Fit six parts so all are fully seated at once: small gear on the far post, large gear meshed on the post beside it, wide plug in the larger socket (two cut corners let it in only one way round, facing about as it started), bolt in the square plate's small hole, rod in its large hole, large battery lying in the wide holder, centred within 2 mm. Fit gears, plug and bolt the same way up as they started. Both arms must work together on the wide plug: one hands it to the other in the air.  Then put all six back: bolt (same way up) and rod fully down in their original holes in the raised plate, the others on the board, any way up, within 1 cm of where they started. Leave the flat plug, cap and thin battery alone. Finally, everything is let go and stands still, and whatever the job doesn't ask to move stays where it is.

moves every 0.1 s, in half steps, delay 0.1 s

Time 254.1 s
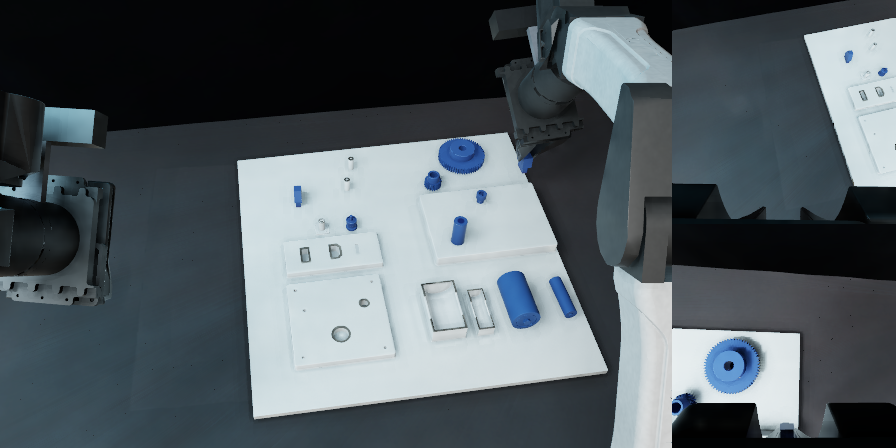C550 R556669418493588547598498519009 L442638346507579561599499490030

R490504535513492505491
R491502531511492505491
R489504528511492505491
R490504524509492504491
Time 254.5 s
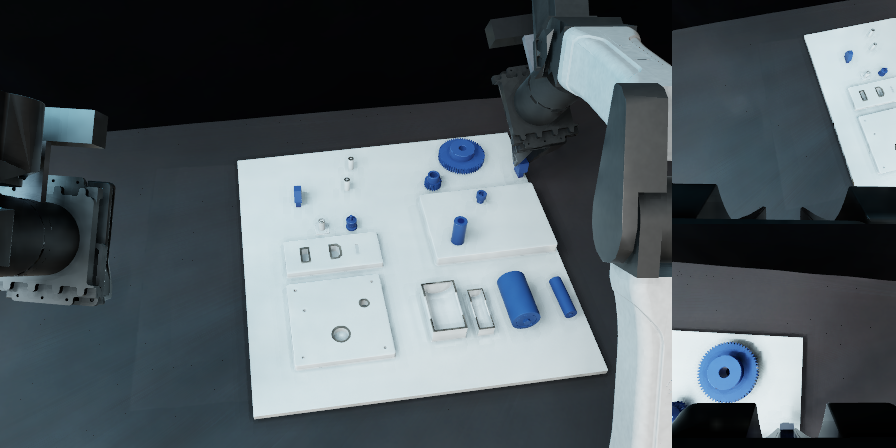C550 R556672420492588547598498520009 L442638346507579561599499490030

R489504520509494504491
R490504516509494504491
R490504514507494504491
R490510506503494505491
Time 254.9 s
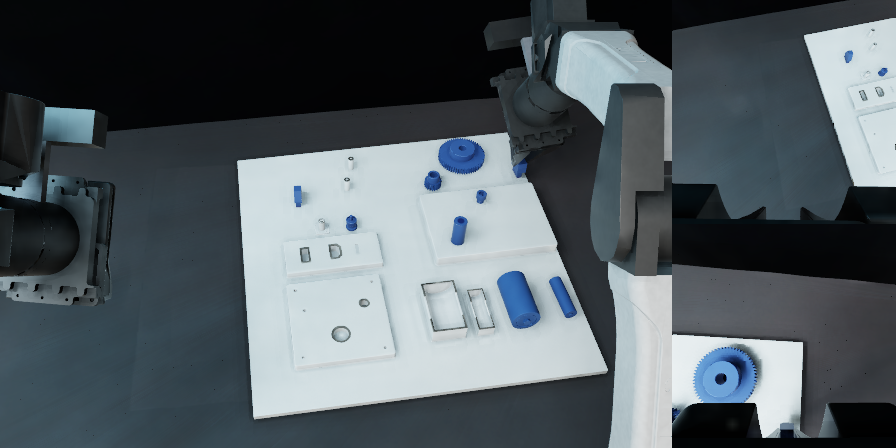C550 R556674422492587548598498520009 L442638346507579561599499490030

R489512502501494504491
R491512502503494505491
R491512502503494505491
R491510504503494505491
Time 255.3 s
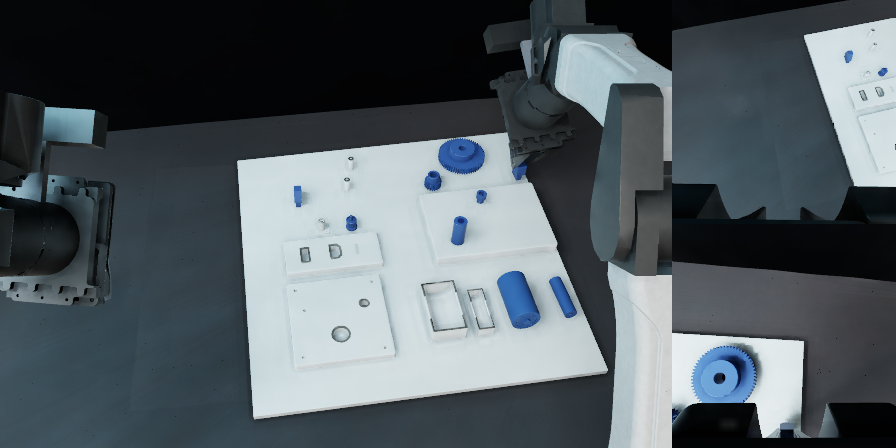C550 R556675421492588548598498520009 L442638346507579561599499490030

R490502508505494505491
R490502508505494505491
R490502508505494505491
R488502505505494505491
R491502504503494505491
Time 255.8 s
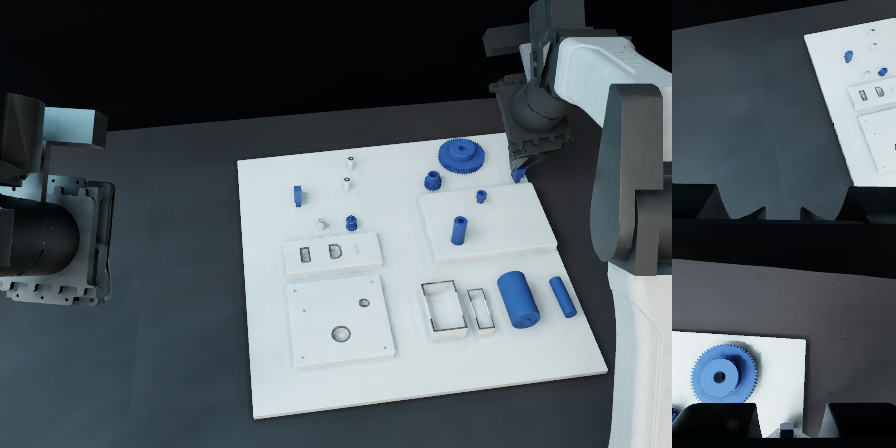C550 R555675421491587548598498521009 L442638346507579561599499490030

R493502502
R494502499
R497502497
hold
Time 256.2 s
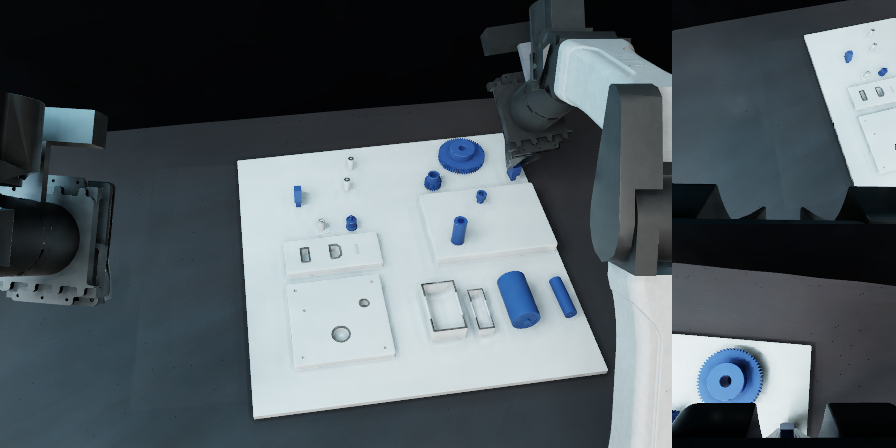C550 R554675422489586549597499523009 L442638346507579561599499490030

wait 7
R500500498498500500521
R500500498498500500521
R500500498498500500519
hold
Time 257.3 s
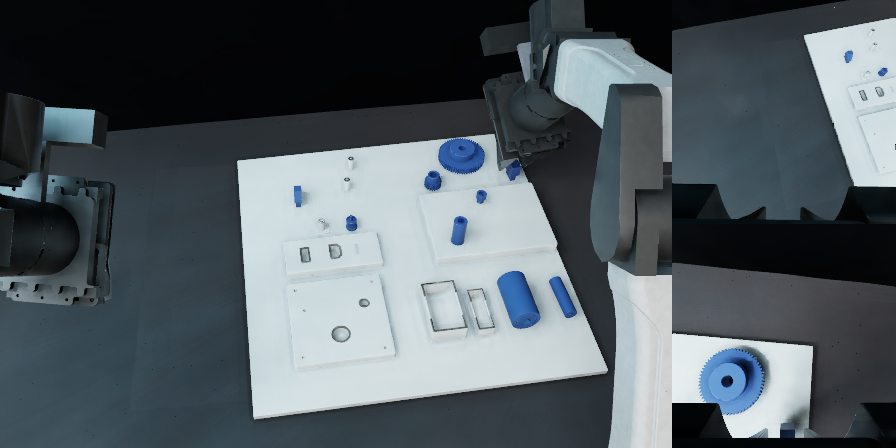C550 R554675422488586549597500524031 L442638346507579561599499490030

hold
hold
R501448506507502498500
R501396515515502499500
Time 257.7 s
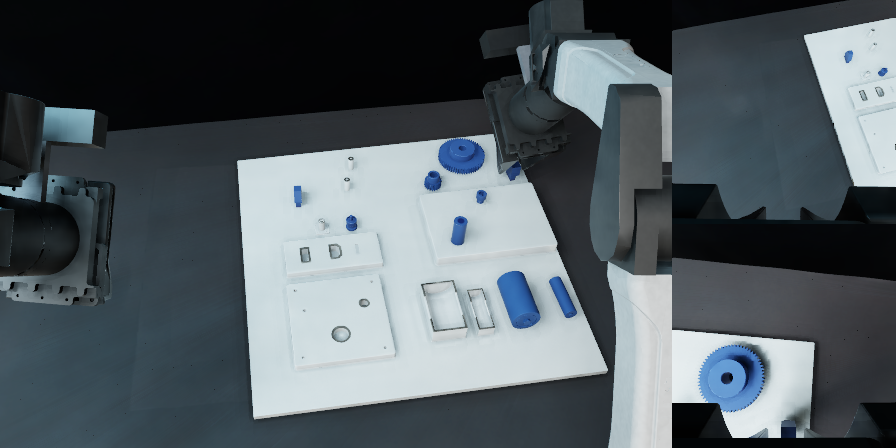C550 R554676421488587548597500524030 L442638346507579561599499490030

R503388495509502498500
R506386477507502498500
R504374439507502498500
R504358415509502498500
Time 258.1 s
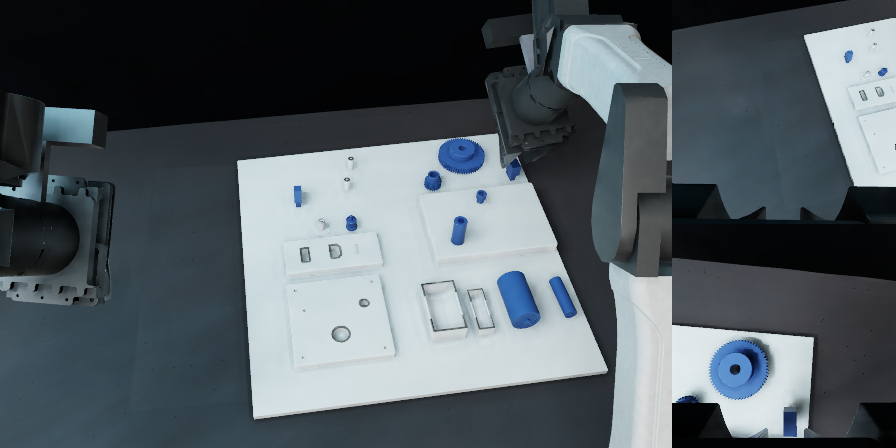C550 R554669417488589545597501524030 L442638346507579561599499490030

R505364413511502498500
R506378425511502498500
R505418454509502498500
R503456472
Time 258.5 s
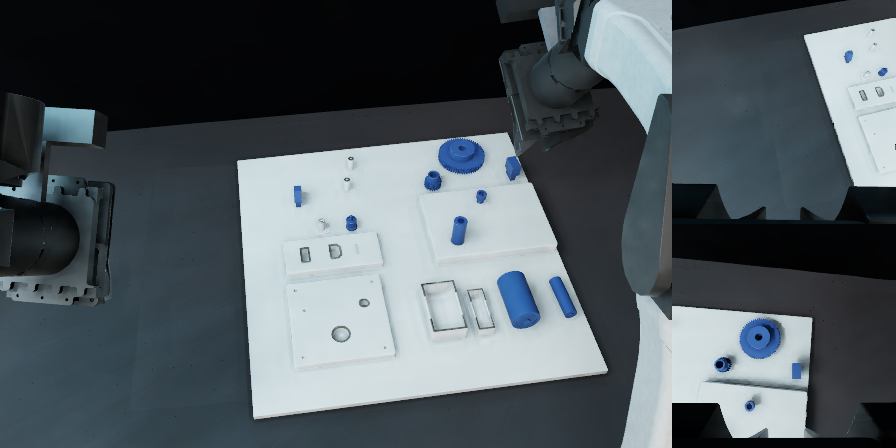C550 R554652407488587548597500524030 L442638346507579561599499490030

R502478482
R503480486
R504476491
R506474493507502498500
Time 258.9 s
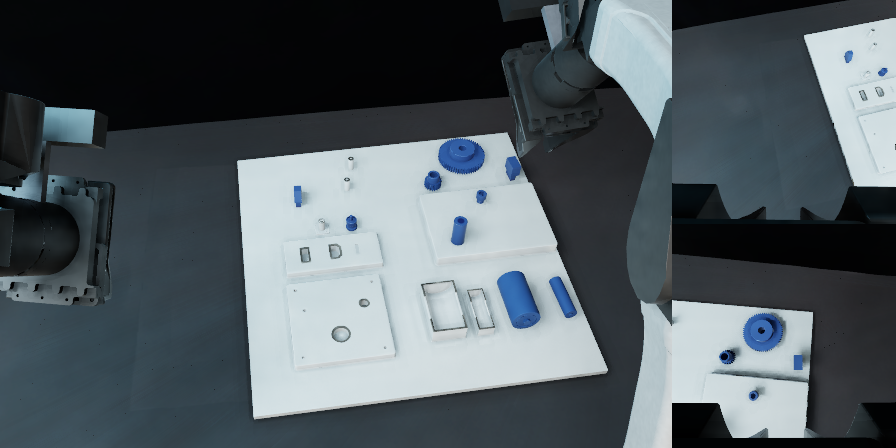C550 R554653405488588546597501524030 L442638346507579561599499490030

R503472495507502498500
R504472499507502498500
R503478503507502498500
R505488503
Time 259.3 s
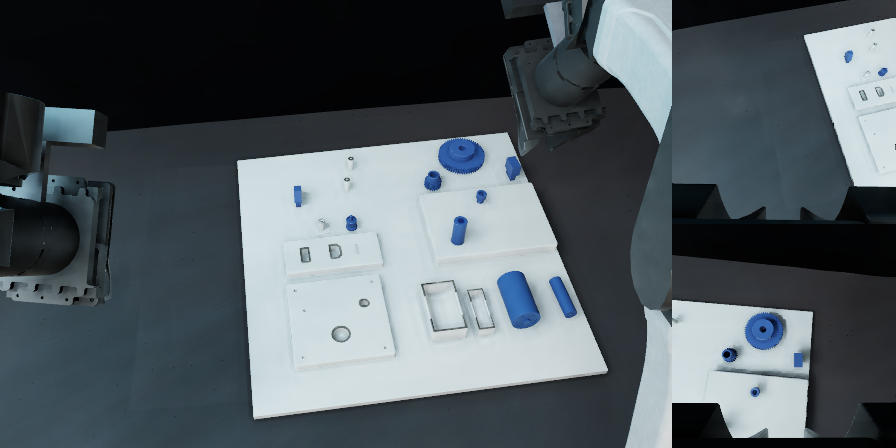C550 R554650404488587548597500524030 L442638346507579561599499490030

R503496503
R503500503
hold
hold
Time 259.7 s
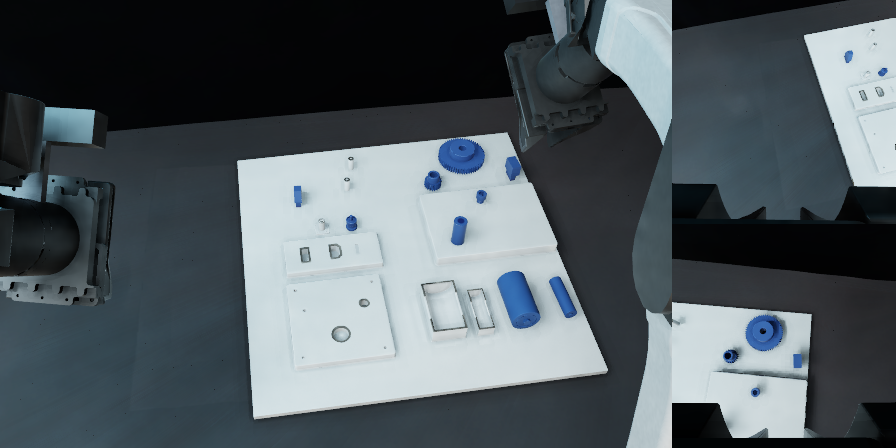C550 R554649404488587549597500523030 L442638346507579561599499490030

hold
hold
hold
hold
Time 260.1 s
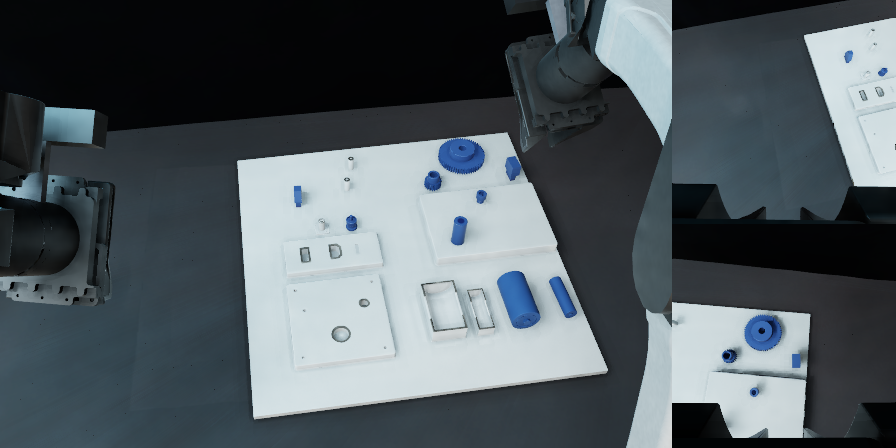C550 R554649404489587549597500523030 L442638346507579561599499490030

hold
hold
hold
hold
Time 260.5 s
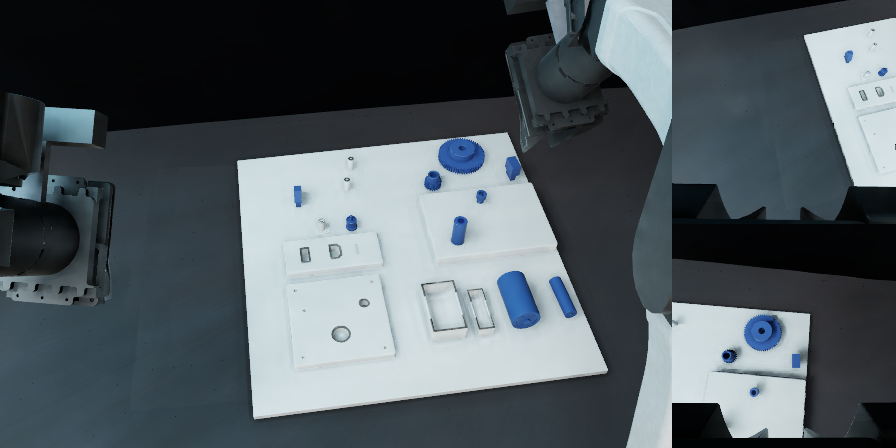C550 R554649404489587549597500523030 L442638346507579561599499490030

hold
hold
hold
hold
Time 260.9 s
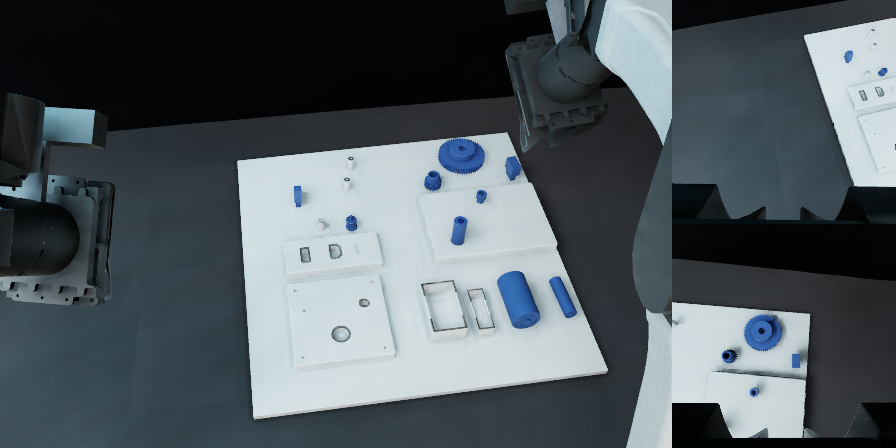C550 R554649404489587549597500523030 L442638346507579561599499490030

done
